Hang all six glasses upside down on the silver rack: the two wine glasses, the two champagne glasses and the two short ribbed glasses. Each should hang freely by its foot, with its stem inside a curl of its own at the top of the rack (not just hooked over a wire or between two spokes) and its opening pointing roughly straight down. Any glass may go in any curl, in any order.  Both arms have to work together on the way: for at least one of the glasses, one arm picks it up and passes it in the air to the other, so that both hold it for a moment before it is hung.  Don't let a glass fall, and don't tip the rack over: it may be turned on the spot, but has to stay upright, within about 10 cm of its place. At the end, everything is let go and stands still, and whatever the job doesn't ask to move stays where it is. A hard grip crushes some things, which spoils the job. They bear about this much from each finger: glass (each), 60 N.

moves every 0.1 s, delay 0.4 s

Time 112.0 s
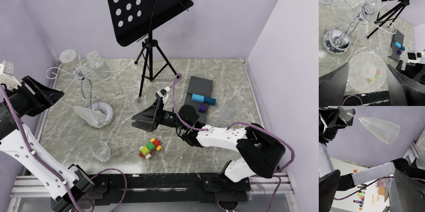C559 R482675338403486520491597524090 L422646346522542588584446505063

R492498485515494494500 L467500507500504521490
R493498486515494494500 L467499513501504521490
R493500485515494493500 L466497518501504522490
R490501482517493492500 L460496524502505523490
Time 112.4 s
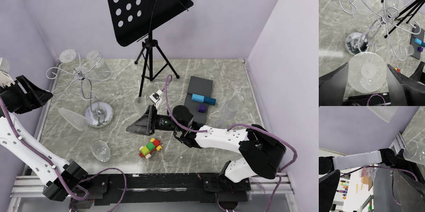C559 R478681332401497512502593536090 L410650349518548586592461503063

R492498485514494494500 L466496521501504520490
R492500487514494494500 L472496527502505519490
R493503488514494493500 L478495532502505519490
R490505485516493492500 L480492540503506520490
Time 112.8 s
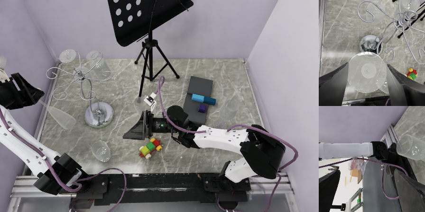C559 R476685328400506506508588546090 L400651353514550585597474500063

R491503488513494494500 L481492532503504517490
R491507489514494492500 L482492534503503516490
R491512490514494490500 L485492537504503516490
R489513489515493489500 L489490541505504516490
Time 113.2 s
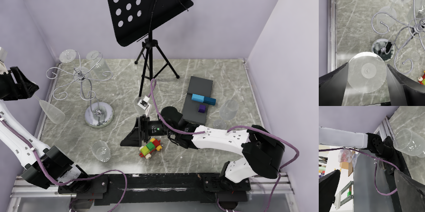C559 R474687324401513501511582555090 L394653362513551585599485494063

R488516486517491487500 L490491542505504515490
R488521486519490485500 L489491539505502514490
R488524485521489484500 L490489527505501512490
R489527485523488483500 L492488515504499510490
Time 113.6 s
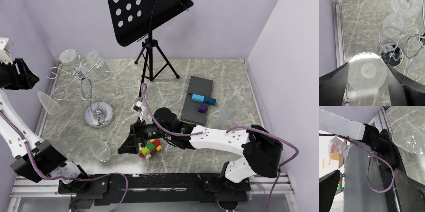C559 R471690319402521495513575565090 L391653373514551585599494487063

R492528487523488483500 L492487506504498508490
R493528490523488482500 L493487502503498507490
R495528493523487483500 L494488502503499506490
R496528495523486483500 L495488502503499506490
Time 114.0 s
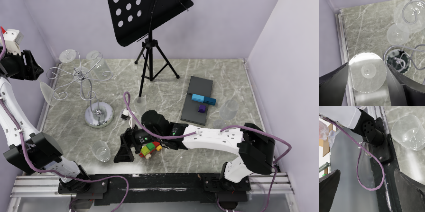C559 R467696314407535489514563576090 L391655383515551585598501482063

R497529501523486483500 L496491501502499505490
R497530506523485483500 L497495501501499504490
R495529518523485483500 L498499501
R494529527523484483500
